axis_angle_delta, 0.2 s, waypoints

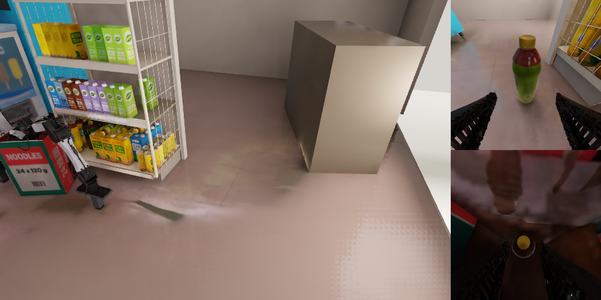R 33 143 180, -30 70 -65, 91 41 1, 50. L 377 323 69, 90 -23 -38, -25 -97 0, 94. Camera -907 -1571 1074, 80 27 -53, 32 -95 0

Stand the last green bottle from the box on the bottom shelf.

right position: -0.4 0.8 -4.4; rotation: -0.97 -0.10 -0.22 3.9; gripper: 4.9
left position: 0.0 0.0 -0.1; rotation: 0.39 0.32 -0.86 0.2; gripper: 9.4
